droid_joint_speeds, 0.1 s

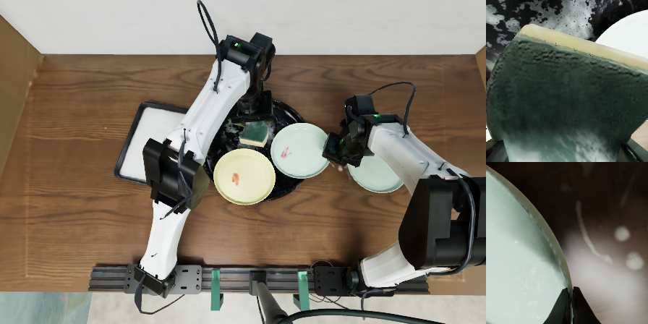R joints 2 104 66 -47 -6 24, 336 -216 58, 8 10 -99, -34 -93 -12, 3. L joints -27 134 135 -89 12 -27, 395 9 164, -6 -20 -98, 0 -98 20, 54. Camera 64 37 789, 33 1 -94, 1 -100 -1

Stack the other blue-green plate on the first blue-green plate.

[0.04, -0.28, 0.26, -0.26, 0.01, 0.00, 1.00, -0.02, 0.01, 0.03, -0.03, -0.02, 0.45, 0.86]
